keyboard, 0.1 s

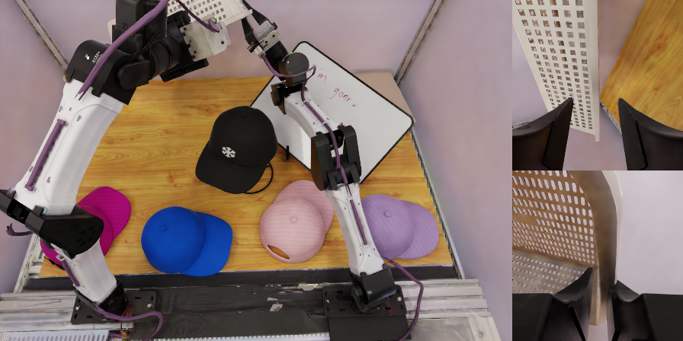R -37 465 718, -61 -67 43, 79 -51 34, 12. L -179 439 541, 19 48 86, 35 78 -51, 50. Camera 847, -1 87 49, 100 1 0

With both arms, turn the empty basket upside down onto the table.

R> x12 L> f1 w3
